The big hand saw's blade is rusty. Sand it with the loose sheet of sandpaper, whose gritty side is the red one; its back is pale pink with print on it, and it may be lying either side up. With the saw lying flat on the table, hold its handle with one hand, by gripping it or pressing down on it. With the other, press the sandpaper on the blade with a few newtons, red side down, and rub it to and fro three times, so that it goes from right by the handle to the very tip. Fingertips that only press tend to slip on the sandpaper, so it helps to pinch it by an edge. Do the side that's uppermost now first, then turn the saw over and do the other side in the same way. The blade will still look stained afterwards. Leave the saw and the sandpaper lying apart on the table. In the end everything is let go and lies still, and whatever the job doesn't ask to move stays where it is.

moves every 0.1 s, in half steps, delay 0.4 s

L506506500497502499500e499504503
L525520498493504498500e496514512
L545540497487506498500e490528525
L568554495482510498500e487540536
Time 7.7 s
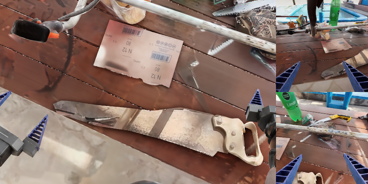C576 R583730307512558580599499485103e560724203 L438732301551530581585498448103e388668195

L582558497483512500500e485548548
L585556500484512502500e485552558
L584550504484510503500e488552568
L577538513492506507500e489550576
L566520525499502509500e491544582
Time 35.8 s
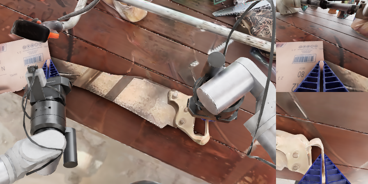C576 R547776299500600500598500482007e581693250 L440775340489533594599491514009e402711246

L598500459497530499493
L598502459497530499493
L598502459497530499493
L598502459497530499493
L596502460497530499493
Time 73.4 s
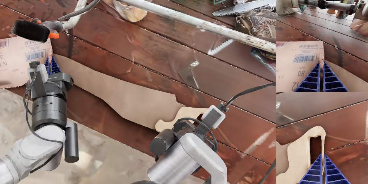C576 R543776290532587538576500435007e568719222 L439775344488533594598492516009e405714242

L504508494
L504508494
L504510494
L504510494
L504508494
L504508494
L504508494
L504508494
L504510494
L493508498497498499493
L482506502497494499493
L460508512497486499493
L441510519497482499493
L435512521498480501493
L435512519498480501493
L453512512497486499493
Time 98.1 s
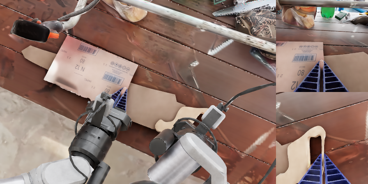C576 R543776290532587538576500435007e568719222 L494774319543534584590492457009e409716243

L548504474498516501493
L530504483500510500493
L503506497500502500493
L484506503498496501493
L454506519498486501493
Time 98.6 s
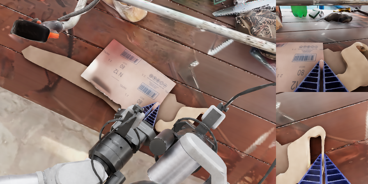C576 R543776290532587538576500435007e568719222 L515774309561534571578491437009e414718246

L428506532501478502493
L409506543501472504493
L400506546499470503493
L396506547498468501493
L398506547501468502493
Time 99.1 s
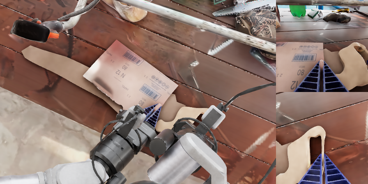C576 R543776290532587538576500435007e568719222 L514774310560533573579490439009e414718246

L398506547501470502493
L397506549499470503493
L396506547499468503493
L397506545501468502493
L396506543501470502493
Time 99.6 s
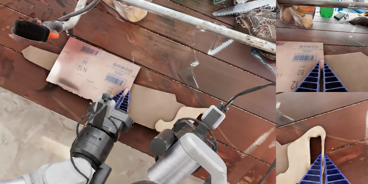C576 R543776290532587538576500435007e568719222 L489774322538533586593490463009e409716242

L395506544499468503493
L396506541499468503493
L396506541501470502493
L396506541501470502493
L393506540499468503493
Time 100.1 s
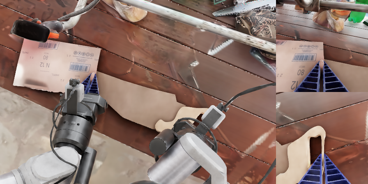C576 R543776290532587538576500435007e568719222 L467775332516534593599490486009e406715241

L395506539498468501493
L397508539498468501493
L500500500500500500493
L500500500500500500493
L518500498497498492493
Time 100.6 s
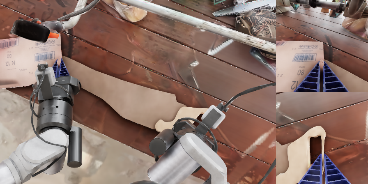C576 R543776290532587538576500435007e568719222 L447775341495534594599491508009e406714242

L497500503499492498493
L509500495
L506500498
hold
hold
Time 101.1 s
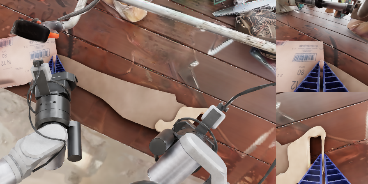C576 R543776290532587538576500435007e568719222 L442775344489534593598490515009e406714243

L502502499500502500493e498498501
L497502503501504502493e494496502
L495504504499506504493e492494503
L494504502e494496502
L496504499
L496502499
L496502499
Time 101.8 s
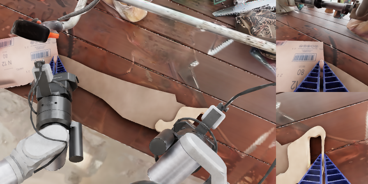C576 R543776290532587538576500435007e568719222 L443775344490534594599490514009e407715243

L496502499
L496502499
L496502499
L496502499
L496502499
L496502499
L496502499
L496502499
L496502499
L496502499
L486504503500496500493
L475504507500494500493
L448506516500486500493
L428506523498478501493
L417508523499476503493
L419510522501476502493
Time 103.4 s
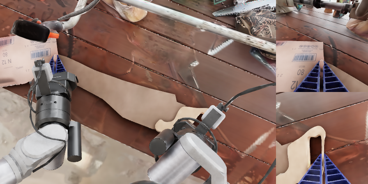C576 R543776290532587538576500435007e568719222 L442775345490534594599491514009e406714243

L438510516500482500493
L458508508498488501493
L486506496498496501493
L505504490498502501493
L536502477498512501493
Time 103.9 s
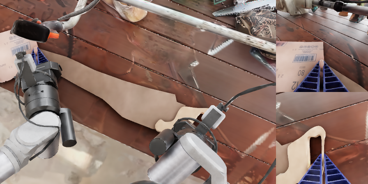C576 R543776290532587538576500435007e568719222 L427776351475533591595491529009e407715245

L563500467498520501493
L586500461500526500493
L594500458499528498493
L597500455497530499493
L598500455497532499493
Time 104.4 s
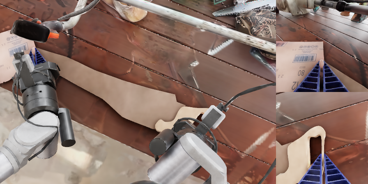C576 R543776290532587538576500435007e568719222 L428776349477534591596492527009e407714245

L597502455499530498493
L595502456499530498493
L597502455497530499493
L596502453497530499493
L596502453499530498493
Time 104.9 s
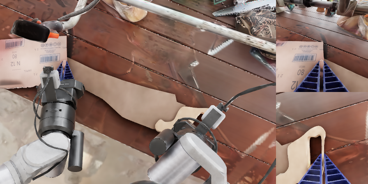C576 R543776290532587538576500435007e568719222 L451775339501533594600492502009e405714241

L595502451499530498493
L595502451498530501493
L595502450498530501493
L596502449497530499493
L595502450497530499493
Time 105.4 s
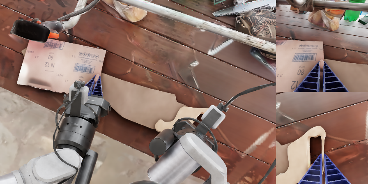C576 R543776290532587538576500435007e568719222 L475775329525533591597492476009e407715241

L593502452497530499493
L590502455500530500493
L581504459500526500493
L570504463500522500493
L548504474498516501493
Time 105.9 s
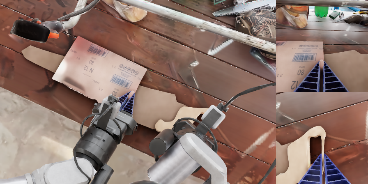C576 R543776290532587538576500435007e568719222 L502774316550534580586491450009e411717244

L528506484499510503493
L510506492
L502506495
L497506499
L497506499
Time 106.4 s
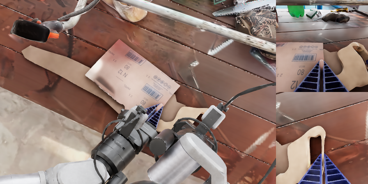C576 R543776290532587538576500435007e568719222 L517774308563534570576491436009e415719247

L497506499
L497506499
L497506499
L496506499
L496506499
L496506499
L496506499
L496506499
L496506499
L496506499
L496506499
L494490506501496502493
L491474516499492504493
R498494501505500507493 L490462527501488504493
R498488501507500514493 L497454535503486501493
R508490493506500511493 L505470549503484501493
R514492485 L513482561505482502493
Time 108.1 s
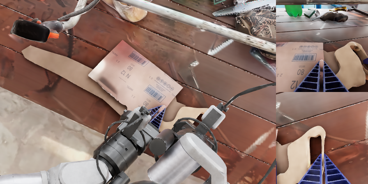C576 R543776290532587538576500435007e569719222 L518774308562536570577492436009e416719248

R527496467500498500493e535492473 L512494570506478504493
R536498458e547490460 L513498574504478505493
R537500455500496500493 L509502569504480505493
R528498460 L505500557503484503493
R523498469501496502493 L503502544503488503493
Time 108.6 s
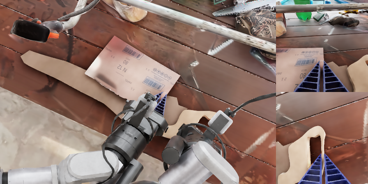C576 R546774287527587541577506436008e574718216 L519769317551537578585494447009e422720250

R516498479 L501508534503490503493
R512496487 L500514523503494501493
R509498490 L497514520503494501493
R505498496 L497504516
R501500502501498497493 L498502511e504494518
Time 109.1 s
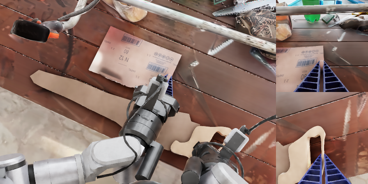C576 R554775277526588541578506438008e584716207 L522771329539538584591498459009e434723254

R499502504501498496493 L496504512e503494520
R496504501498500494493 L496504512
R498504501498500494493 L497504510503498503493
R499506503498500494493 L501504508
R500506500 L499504509
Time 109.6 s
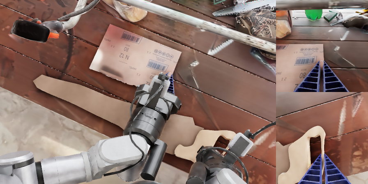C576 R556775275526587541579505439008e585715205 L523775332537538585592498461009e438723255

R500504500499498496493 L497502510
L498496507e500496513
L500492506e498496513
L499492509
L496492508
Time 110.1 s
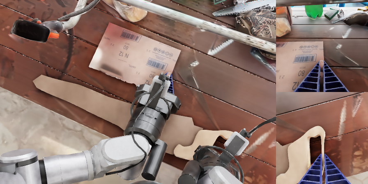C576 R556776275530587540579501439007e583716206 L522778332536538585592500461009e439722256

L496494508
L498496505
L498496505
L499498503
hold
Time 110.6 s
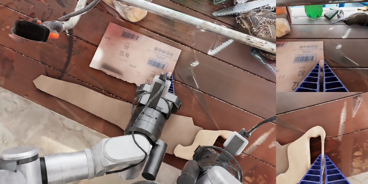C576 R556776275530586540579500439007e583716207 L523778333536538585592500461009e440722258

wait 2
R503500497500500500523 L500500500500500500533
R507500495500500500523 L500500500500500500533
R507500495500500500517 L500500500500500500524
L500500500500500500506
hold
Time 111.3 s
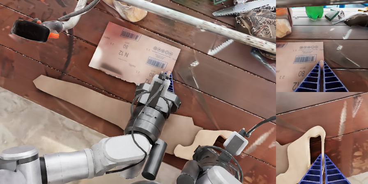C576 R556776275531586540579500439010e583716207 L522777333535538586592500462012e439722258

hold
R501456502 L495460498
R503416503 L490420497500502500500
R510398522 L469412485503506497500
R517402530 L446426473504510494500
R525434529504496494500 L448456472501508497500
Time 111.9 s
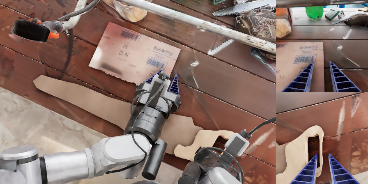C576 R557775274531587539579499439029e585714208 L522776333535538586592500462040e438722258

R507476514e523442547 L471470478
Re513462531 L482480485501504497500
R503498503 L483486489
L486490490
Re505478520 L490490491
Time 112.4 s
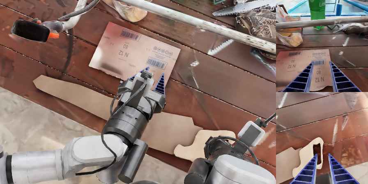C576 R559756277530587540579501439029e598697227 L512759329540536585590500457040e422718258

Re506466528 L490492495500502500500
L492494494e486490507
L492494494
L495492493
Re504464528 L494492496500502500500
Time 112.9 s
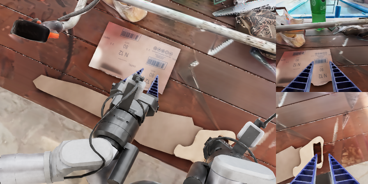C576 R559756277530587540579501439029e600691231 L508756327541535584590500456040e416716257

Re504464528 L496498495
R503498501
hold
hold
hold
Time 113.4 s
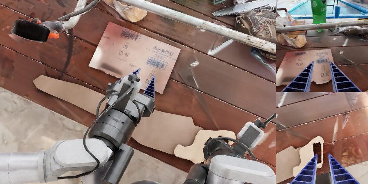C576 R559756277530587540579501439029e601687234 L506754326542534584589500455040e414714258

hold
hold
hold
hold
hold
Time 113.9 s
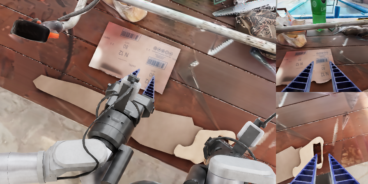C576 R559756277530587540579500439029e601686235 L506755326542534584589500455040e413714258

hold
hold
hold
hold
hold
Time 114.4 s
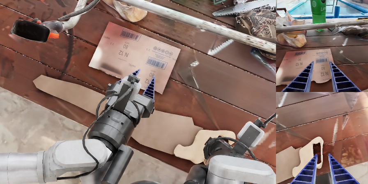C576 R559756277530587540579500439029e601685235 L506755326543534584589500455040e413714258

hold
hold
hold
hold
hold
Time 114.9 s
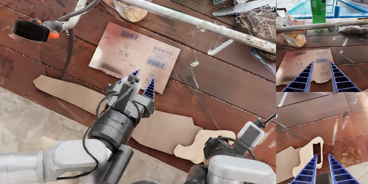C576 R559756277530587540579500439029e601685235 L506755326543534584589500455040e413714258

done
